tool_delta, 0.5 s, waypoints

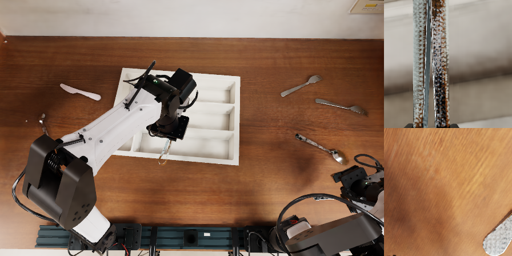R 420 705 123, 0 95 33, 43 29 -86, 58. L -60 681 267, 3 100 2, 96 -3 -29, 15. Camera 801, 0 92 39, 100 0 0

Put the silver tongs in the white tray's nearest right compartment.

R532530496478500529499 L514521511502499574485
